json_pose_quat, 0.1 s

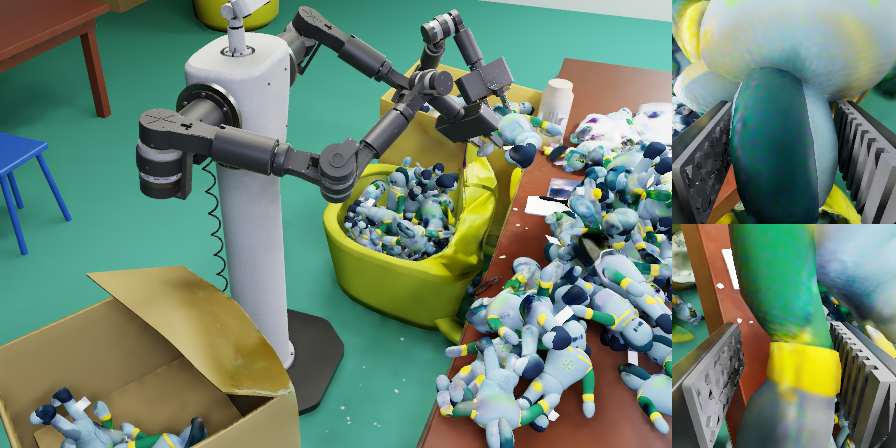R 662 100 925, 62 41 -67, 79 -31 54, 38. L 666 217 956, 58 -28 -76, -66 -71 -24, 43. Camera 824 -1538 1767, -28 78 -56, 94 34 0
{"right": {"position": [0.662, 0.100, 0.925], "rotation": [0.045, 0.700, 0.588, 0.404], "gripper": 0.038}, "left": {"position": [0.666, 0.217, 0.956], "rotation": [0.011, 0.858, -0.381, 0.344], "gripper": 0.043}}

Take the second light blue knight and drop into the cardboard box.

{"right": {"position": [0.662, 0.100, 0.926], "gripper": 0.000}, "left": {"rotation": [0.010, 0.857, -0.383, 0.344], "gripper": 0.068}}
